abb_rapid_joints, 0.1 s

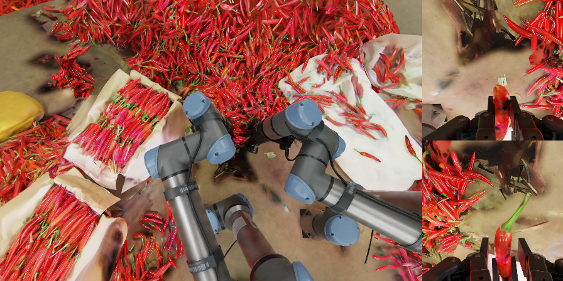R joints -28 -82 -105 -63 96 162, 331 128 324, 6 35 -94, -99 16 0, 33. L joints -66 -65 -112 -105 68 -63, 334 173 314, -1 -42 -91, 100 -2 0, 17. Camera 98 248 1024, 31 2 -95, 4 -100 -1
T_ROB_R: MoveAbsJ [-28.0,-82.1,-105.0,-63.2,96.3,161.5], vmax, fine, tool0;
T_ROB_R: g_MoveTo 33.5;
T_ROB_L: MoveAbsJ [-65.7,-64.8,-111.7,-104.9,67.9,-62.8], vmax, fine, tool0;
T_ROB_L: g_MoveTo 17.3;

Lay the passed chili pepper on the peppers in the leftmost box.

T_ROB_R: MoveAbsJ [-29.5,-79.2,-103.7,-67.4,96.9,160.1], vmax, fine, tool0;
T_ROB_R: g_MoveTo 33.6;
T_ROB_L: MoveAbsJ [-64.3,-64.5,-111.6,-105.8,68.2,-61.3], vmax, fine, tool0;
T_ROB_L: g_MoveTo 17.0;
